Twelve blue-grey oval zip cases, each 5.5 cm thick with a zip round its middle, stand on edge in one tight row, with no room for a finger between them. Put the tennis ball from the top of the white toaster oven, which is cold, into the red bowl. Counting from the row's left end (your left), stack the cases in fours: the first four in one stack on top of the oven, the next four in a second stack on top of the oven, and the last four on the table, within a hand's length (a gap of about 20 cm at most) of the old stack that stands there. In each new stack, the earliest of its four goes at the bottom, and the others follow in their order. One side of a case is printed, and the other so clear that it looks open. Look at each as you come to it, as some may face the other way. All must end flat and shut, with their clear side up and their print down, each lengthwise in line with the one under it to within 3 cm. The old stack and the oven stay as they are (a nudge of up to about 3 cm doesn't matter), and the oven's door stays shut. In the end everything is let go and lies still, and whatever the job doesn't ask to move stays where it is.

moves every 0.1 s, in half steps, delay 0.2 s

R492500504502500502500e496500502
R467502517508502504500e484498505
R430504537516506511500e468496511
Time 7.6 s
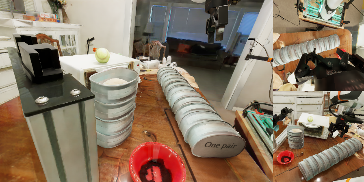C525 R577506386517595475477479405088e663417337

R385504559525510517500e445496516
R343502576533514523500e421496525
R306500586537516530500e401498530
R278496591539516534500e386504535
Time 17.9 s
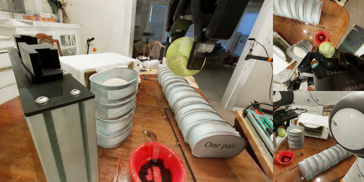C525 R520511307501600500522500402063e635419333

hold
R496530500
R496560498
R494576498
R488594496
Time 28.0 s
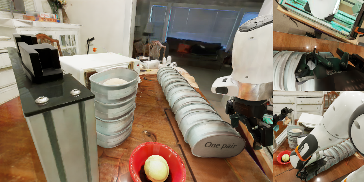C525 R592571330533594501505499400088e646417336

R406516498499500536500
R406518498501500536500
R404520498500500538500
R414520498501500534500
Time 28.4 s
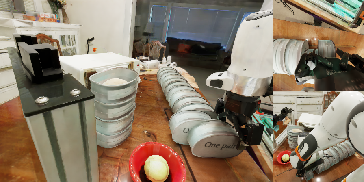C525 R578572329515599500504499400088e644417336

R450494498501500524500
R484466495502500512500
R500462496502498508500
R508464496502498506500
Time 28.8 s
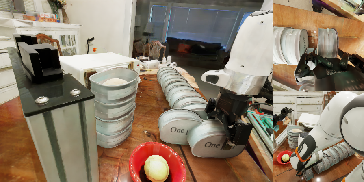C525 R570572329503600499504499400088e643417336

R512476496502498504460
R512486498504498502460
R508494496504498502460
R504498496504498500460
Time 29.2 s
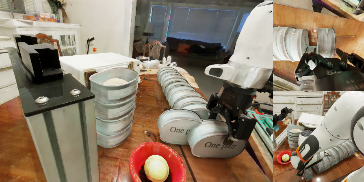C525 R570567329500600498504498400075e648417337

R504500498504500500460
R502500498502500500460
R502500498502500500460
R502500498502500500460
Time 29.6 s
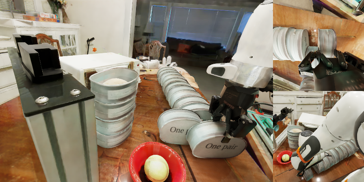C525 R570567329500600499505499400056e649417337

hold
hold
hold
hold
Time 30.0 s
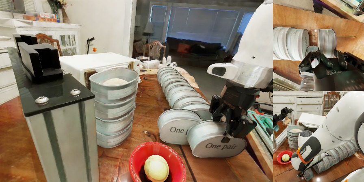C525 R570567329500600500505500400056e649417337

R494460490
R487418481
R465380487500488510490
R442354494497476520490
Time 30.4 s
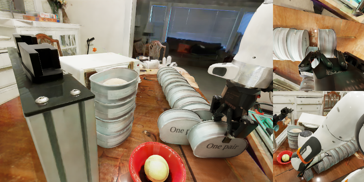C525 R571565328502600500505500400056e653417337

R454386500497478518490
R472428505498484512490
R488468508498490506490
R492492506498492502490
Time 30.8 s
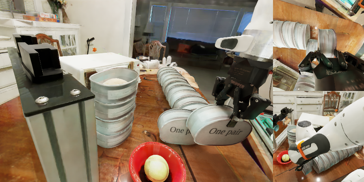C525 R565548327494600500512501401056e666418339

R494502506498494500490
R494502506498494500490
R492502504
R492500502
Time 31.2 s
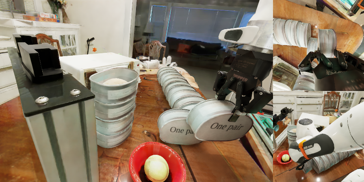C525 R565547327493600500514501401056e669418339

R492500500
R492500498
R492500498
R492500498
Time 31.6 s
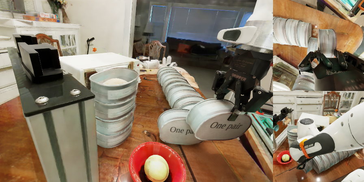C525 R565547328493600499515500401056e669418340

R492500498
R494500498
R496500498
hold
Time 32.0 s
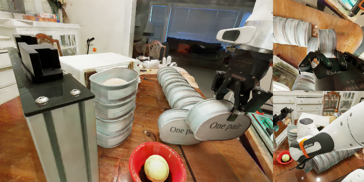C525 R564547328493600499515500401056e668418340

hold
hold
hold
hold
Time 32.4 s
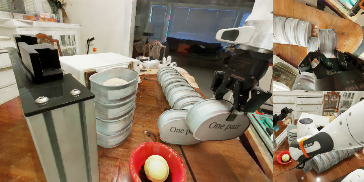C525 R564547328493600499515500401056e668418340

R478464509500492508490
R455430518501484516490
R431400533503478522490
R420382545505476526490
R418382557509476526490
R419388565511476526490
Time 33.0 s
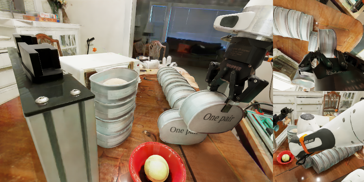C525 R554537330483599498523502403056e670418340

R417398571513476525490
R411404574515476525490
R403412576519476525490
R397420578521476525490
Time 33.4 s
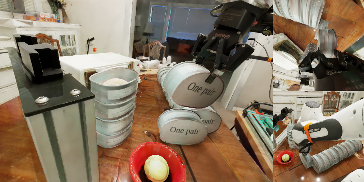C525 R541521338470595499533509406056e672419342

R401436572521478521490
R405450568521480517490
R411460562519482515490
R413464560519482515490
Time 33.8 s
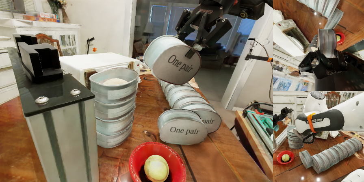C525 R527509347458591502541521411056e668418343

R413466560521482515490
R414466558521482515490
R412470558521484515490
R410472556521484515490
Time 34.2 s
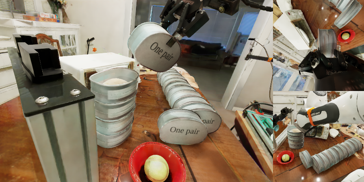C525 R516504355450586505545531416056e660417343

R410476554521484513490
R408480554523482513490
R406482556523482513490
R406484554523482513490
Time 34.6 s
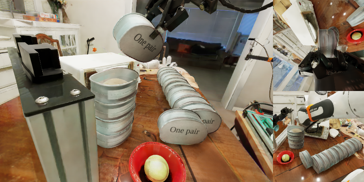C525 R504501363443582509548542423056e651417343

R406488554523484515490
R404492552523484515490
R404494552521484513490
R402500552523486513490
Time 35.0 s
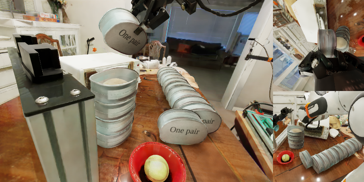C525 R492499371436576513550554432056e641418343

R400500554525486513490
R400504552525486513490
R400510552525486513490
R400514552525486513490
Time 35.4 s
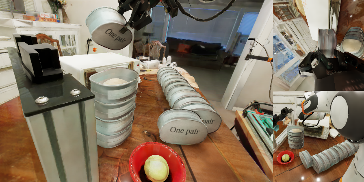C525 R480499379430570516550564442056e628421341

R402516554525486513490
R402520556525486513490
R402522556525486513490
R402524554525488513490
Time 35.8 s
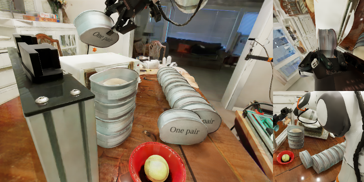C525 R468502385425563520550574455056e615427342

R402528552525488515490
R400530550525488515490
R402530548525488515490
R402532550525488515490
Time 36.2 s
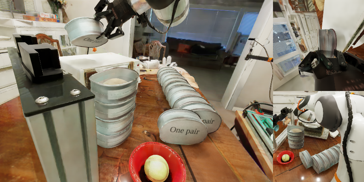C525 R456507393421557523549581468056e604435349

R402534548527488515490
R404534546527488515490
R427542533519492513490
R447546522512494510490
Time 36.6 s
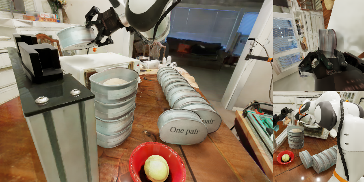C525 R445515399417550526546587482056e594446355

R465538513506496508490
R476524507502496508490
R484508503500498506490
R488508502
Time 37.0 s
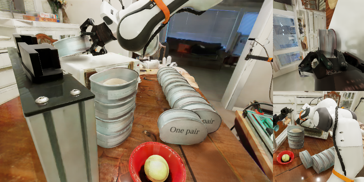C525 R440522402415545527543589487056e588454359

R492506500498498500532
R492506500498498500532
R494506500498498500532
R492502500500498500524
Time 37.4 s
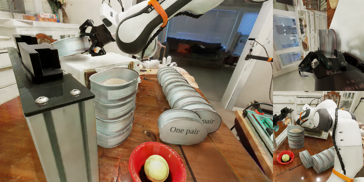C525 R440523402415544527542590487064e587456360

R492494500500498502515
R492490500500498502506
R494492500
R498496502
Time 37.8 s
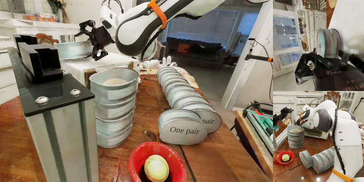C525 R439524402414544527542590487088e587457360

hold
hold
R500504498
R500502496
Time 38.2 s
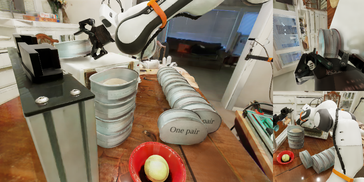C525 R439523402414544526542590487088e587457361

hold
R516504493
R534508489500500498500
R561508480
R583504477
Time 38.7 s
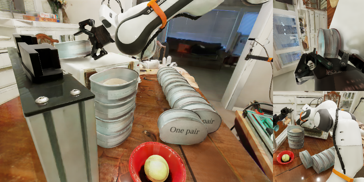C525 R439524402414544526542590487088e587457361

R581498477
R593460474
R603424470
R591428474
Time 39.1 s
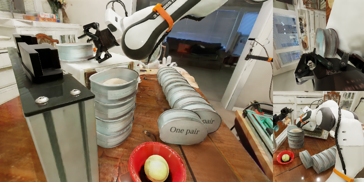C525 R445525400414544526542590489088e591453362

R575446479496502496500
R559476486494502496500
R544498492494502496500
R536508495494502496500
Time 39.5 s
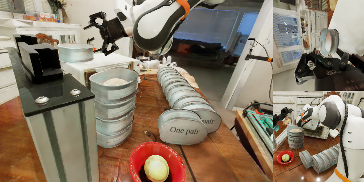C525 R452515397413543526542590490088e596445360

R530508497494502496500
R526502497494502498500
R518498495
R512496496
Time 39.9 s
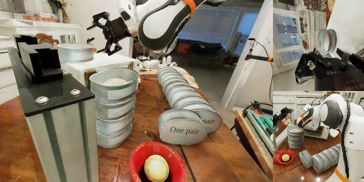C525 R455516397414545526543590488088e598442360

R504498496
hold
R496502500
R494502502
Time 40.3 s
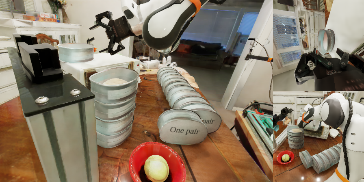C525 R457516396414545526543589486088e600441359

R494502502
R494502502
R494502502
R494502502
R494502502
R494502502
R518496489488506494500
R545492474474512489500
R570486459463518482500
R592478446457520480500
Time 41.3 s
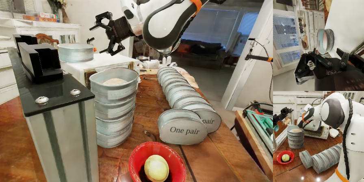C525 R458517396416548525545588482088e602439358

R607478438455522476500
R617484439455526476500
R622492443457528474500
R622498443457530476500
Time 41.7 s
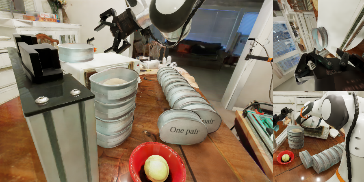C525 R467515389424561520551576460088e609431351

R620504443459532476500
R618510445459532476500
R616518447461534476500
R614520449461534476500
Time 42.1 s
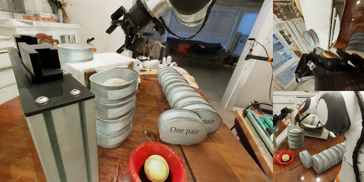C525 R480515380435574517552560439088e620424342

R610522448463534476500
R606520446465534477500
R602522444467534477500
R598522442469534475500
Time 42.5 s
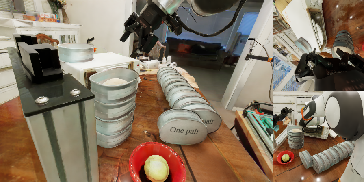C525 R494520374449585513547541422088e630420341

R596526442473532477500
R595528440477528481500
R591530440481524483500
R591534440483522483500
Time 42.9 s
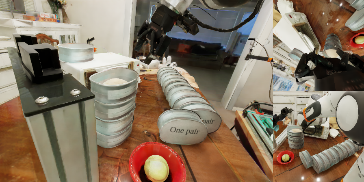C525 R507525368463592509537524410088e637419342

R591536440483522483500
R588536444485520483500
R588538446487522483500
R586540447487522483500
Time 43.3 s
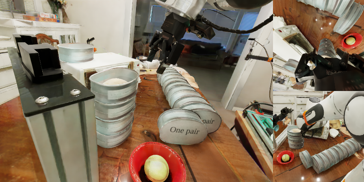C525 R519531360473596506528513405088e642418343

R584540449489522484500
R584542451489522482500
R582544451491522482500
R576542455491520484500
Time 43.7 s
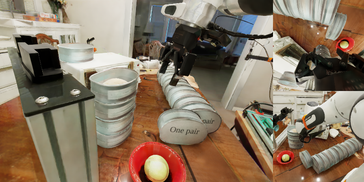C525 R531539353484599503518506402088e644417343

R558530464492516490500
R549526468494514490500
R543520472494512492500
R539518472494510492500
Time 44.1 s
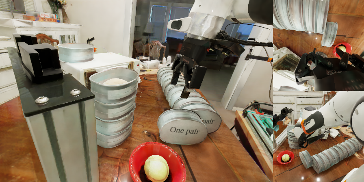C525 R539545349492600502510503401088e645417342

R533516473494510494500
R529514475494508496500
R525512477494508496500
R521512479494508496500
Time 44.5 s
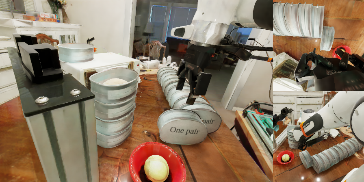C525 R544548347497600502506502400088e645417342

R519510479494508496500
R519510477494506496500
R517510477494506498500
R513508479494504498500
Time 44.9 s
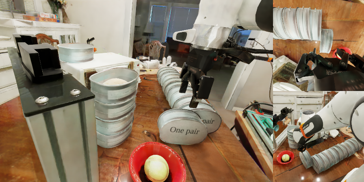C525 R546550346499600502503502400088e645417342

R509506482496504500500
R505502484496504500500
R503502484
R503502486
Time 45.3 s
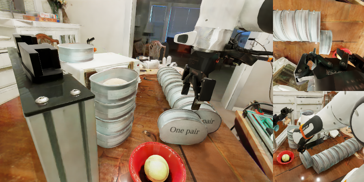C525 R548551345500600502502502400088e645417342

R503502486
R502502488
R502500492
R500500494
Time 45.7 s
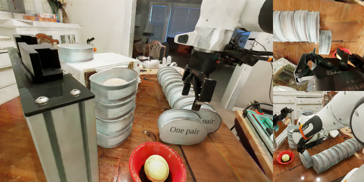C525 R548551344501600501501501400088e645417341

hold
hold
hold
hold
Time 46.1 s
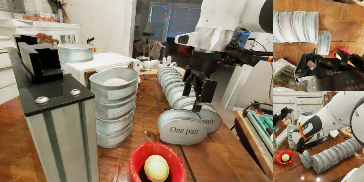C525 R548551343501600500500500400088e644417341

R484524499
R468550499498502502500
R464554499
R468562503
R474560507
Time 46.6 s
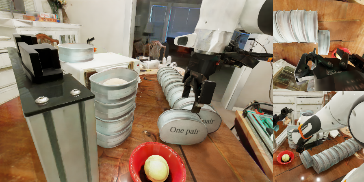C525 R547554342500600499498499400088e642418341

R476558509
R478556509
R480548507
R480540507
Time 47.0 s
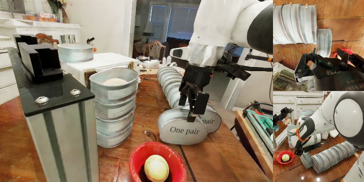C525 R546562342501600499498499400088e634419339

R482526505502496502460
R480514505502496502460
R480508505502496502460
R482504505502496502460
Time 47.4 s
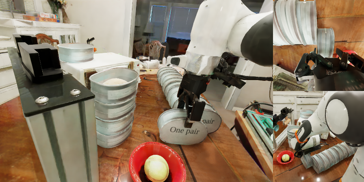C525 R546567342501600499498499400075e630420338

R482504505502496502460
R484504505502496502460
R486506505502496502460
R490506504502498500460
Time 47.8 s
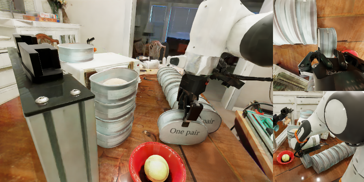C525 R545566342500600499498499400056e629420338

R494506504
R498506504
R502506502
R502506502
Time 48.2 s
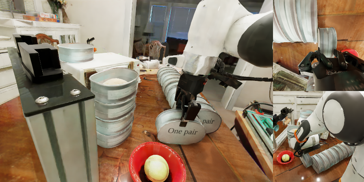C525 R543566343500600500499500400056e628421337

R502462496
R500420488
R497378484502486508490
R497342484501474516490
R508368490501478514490
